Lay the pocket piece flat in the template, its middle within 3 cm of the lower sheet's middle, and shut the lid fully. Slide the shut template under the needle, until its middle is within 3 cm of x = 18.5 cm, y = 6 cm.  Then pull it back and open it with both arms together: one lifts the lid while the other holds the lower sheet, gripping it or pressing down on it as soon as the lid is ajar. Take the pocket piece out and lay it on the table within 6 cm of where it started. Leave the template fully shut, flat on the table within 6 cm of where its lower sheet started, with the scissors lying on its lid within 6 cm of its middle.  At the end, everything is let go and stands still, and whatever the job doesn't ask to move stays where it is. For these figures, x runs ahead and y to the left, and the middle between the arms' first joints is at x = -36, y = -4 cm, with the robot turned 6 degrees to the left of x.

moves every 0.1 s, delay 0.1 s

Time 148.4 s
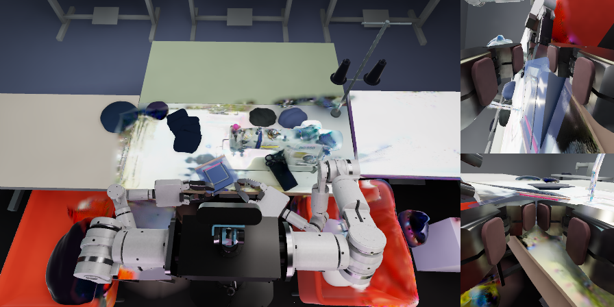C562 R506843387422513561562501579017e598762367 L475832374598514510490592463035e399818289

L499500502506500501508
L499500502503500500500
L500501502500500500487e492500496
L500501502500499501488e495500497
L500502500
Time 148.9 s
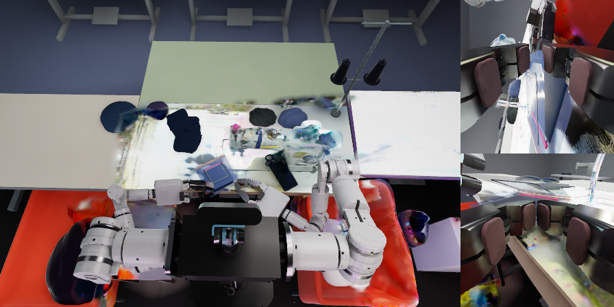C562 R506843387422513561562501579017e598762367 L475833375598515511489594468025e398818288

L501500502500499501507
L500501503500499501487e507500504
L500500503500499500488e495500498
L500501501e493501497
L500502501
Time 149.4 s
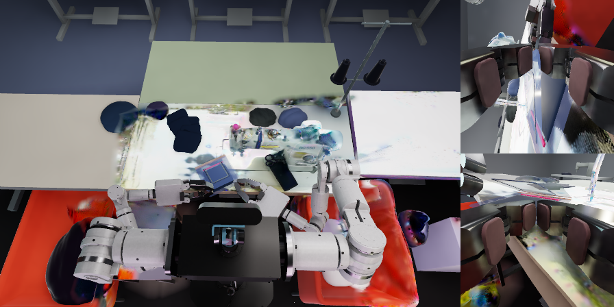C562 R506843387422513561562501579017e598762367 L475833376598516512489594468018e402817290

hold
L500501502500500501491
L500501502500500501491
L500501503e492501497
L500501502e490501495
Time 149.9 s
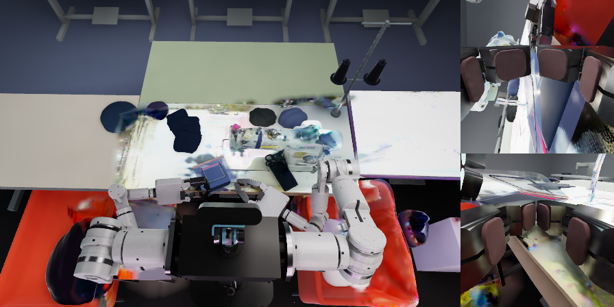C562 R506843387422513561561501579017e598762367 L475833378598516512488594468009e401818290

L499502500
hold
hold
hold
hold
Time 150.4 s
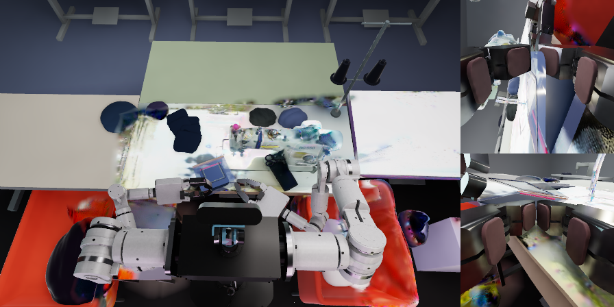C562 R506843387422513561561501579017e598762367 L475833378598516513489594468008e399818289

hold
hold
hold
hold
hold
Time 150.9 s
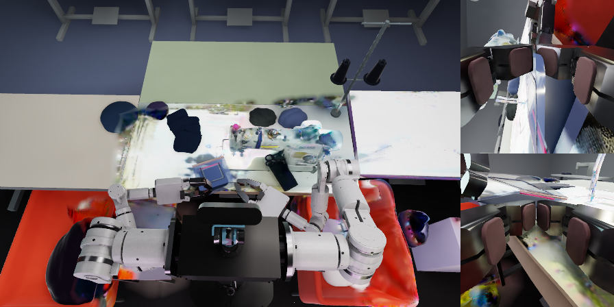C562 R506843387422513561561501579017e598762367 L475833378598516513489594469006e399818289

hold
hold
hold
hold
hold
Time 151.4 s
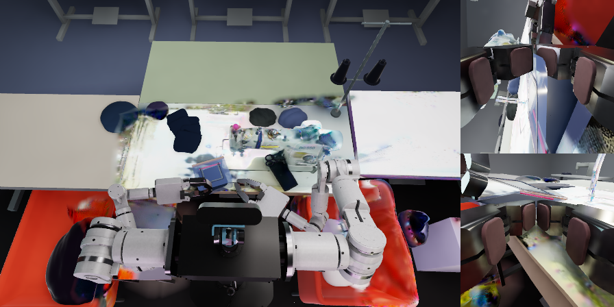C562 R506843387422513561561501579017e598762367 L475833379598516513489594468005e399818289

hold
hold
hold
hold
hold
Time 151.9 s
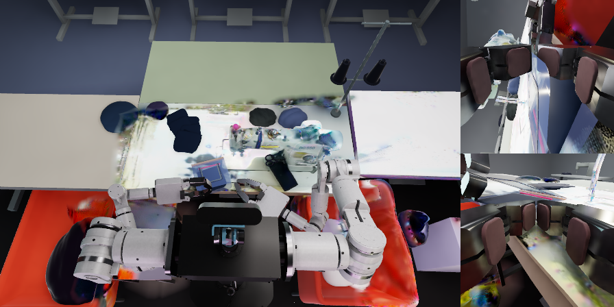C562 R506843387422513561561501579017e598762367 L475834379598516513489594468008e399818289

hold
hold
hold
hold
hold
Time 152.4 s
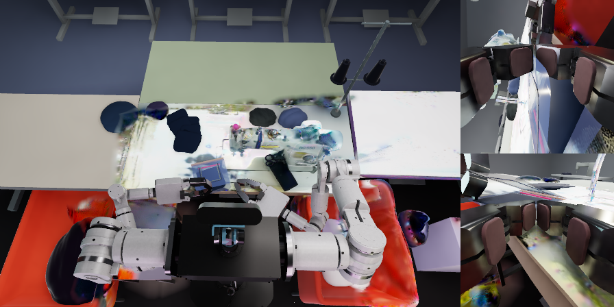C562 R506843387422513561561501579017e598762367 L475833379598516513489594469006e399818289

hold
hold
hold
hold
hold
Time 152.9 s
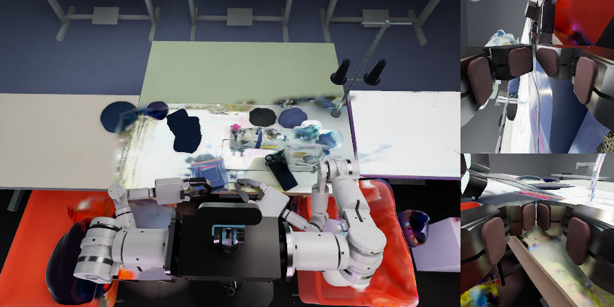C562 R506843387422513561561501579017e598762367 L475833379598516513489594468005e399818289

hold
hold
hold
hold
hold
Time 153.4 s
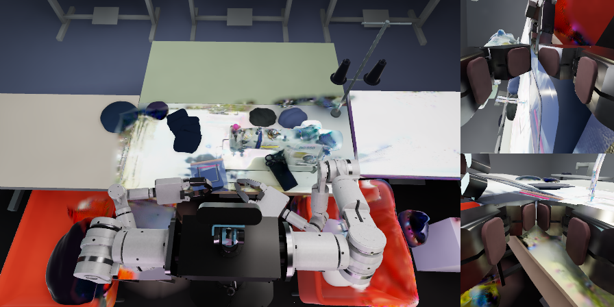C562 R506843387422513561561501579017e598762367 L475833379598516513489594468005e399818289

hold
hold
hold
hold
hold
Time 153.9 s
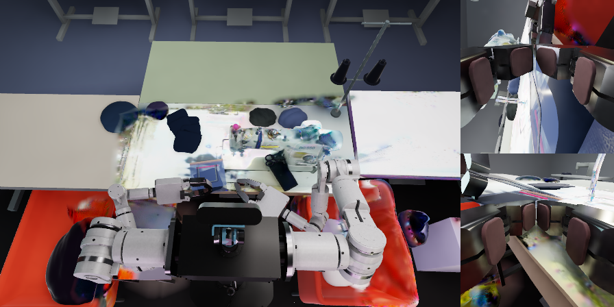C562 R506843387422513561561501579017e598762367 L475833379598516513489594468005e399818289

hold
hold
hold
hold
hold
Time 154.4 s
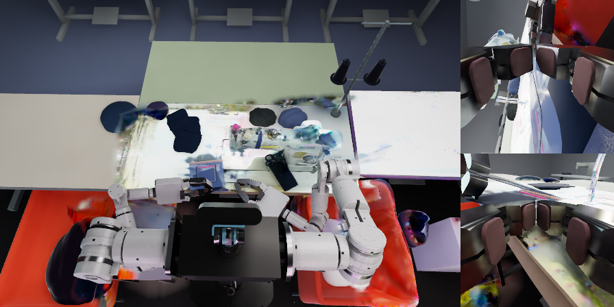C562 R506843387422513561561501579017e598762367 L475833379598516513489594468007e399818289

hold
hold
hold
hold
hold
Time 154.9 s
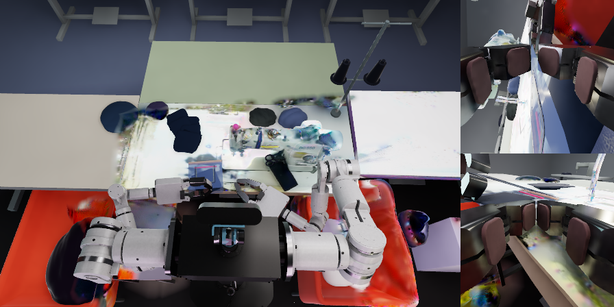C562 R506843387422513561561501579017e598762367 L475833379598516513489594468009e399818289

hold
hold
hold
hold
hold
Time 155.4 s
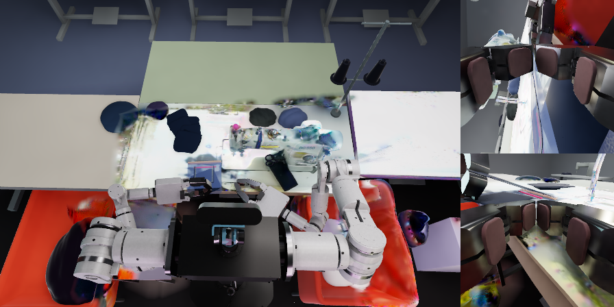C562 R506843387422513561561501579017e598762367 L475833379598516513489594469006e399818289

hold
hold
hold
hold
hold
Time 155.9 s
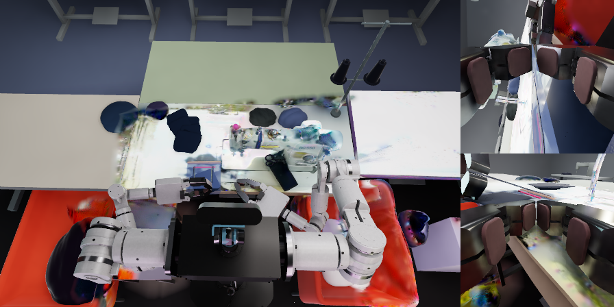C562 R506843387422513561561501579017e598762367 L475833379598516513489594468007e399818289

hold
L500500500501500500507
L500500500501500500506
hold
hold
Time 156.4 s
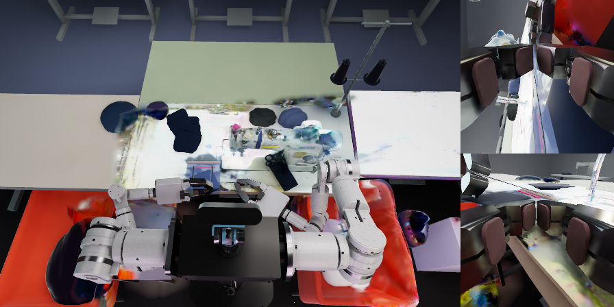C562 R506843387422513561561501579017e598762367 L475834378598516513489594468014e399818289

hold
hold
hold
hold
hold
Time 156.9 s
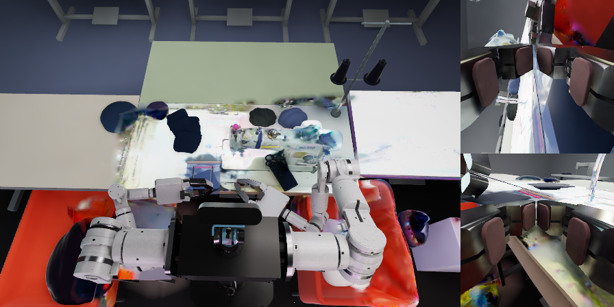C562 R506843387422513561561501579017e599762367 L475834378598516513489594469014e399818289

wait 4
R504496497 L502499500
R508493494 L503498500
R506495496 L502498500
R507498495 L503499501e490500496
R509498493 L505499502e487501494
R511499492 L505500499
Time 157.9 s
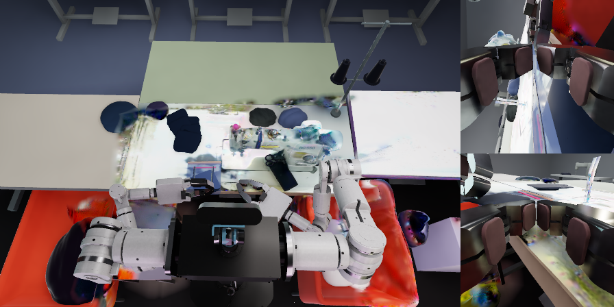C562 R510841384422513561562501579017e600762367 L477833379598516513489594469013e400818289

R508499494 L504500499e498500498
R507500494 L504498502e490501494
R508500494 L503501499500500500500e493501495
R508500493 L504500500e496500496
R507500494 L504500500
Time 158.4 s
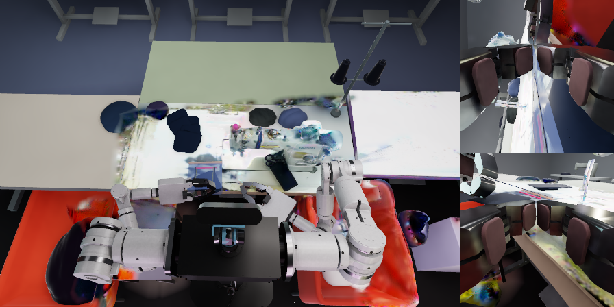C562 R514841381422513561562501579017e602763366 L479834378598516512489594469014e401818289

R506500495 L503499500
R504500497 L502499500e495500496
R504500497 L502499501e486501493
R505500496 L502501499e493501496
R505500496 L502500500e497500497
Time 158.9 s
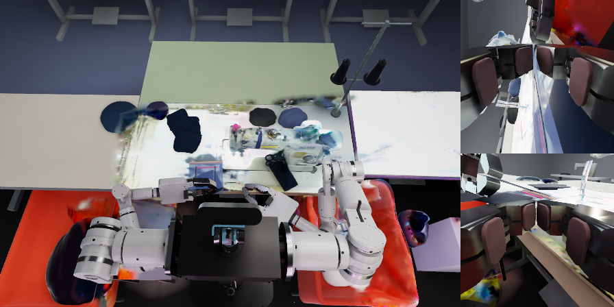C562 R517841378422513561562501579017e604765366 L480834378598515512489594469013e402818289

R504500497 L502500501e495500496
R504500497 L502500500e495500496
R503500497 L502500499e496500496
R503500497 L502499500e495500496
R503500498 L501499500500500499500e494501496
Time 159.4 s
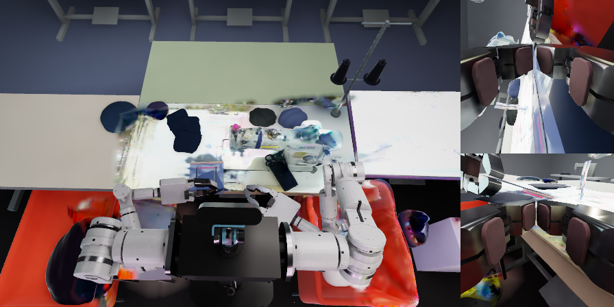C562 R519840377422513561562501579017e605766365 L481834378598515512489594469013e403817289

R503500498 L501500500e493501495
R502500498
R502500498 L501500500
R502500498
hold
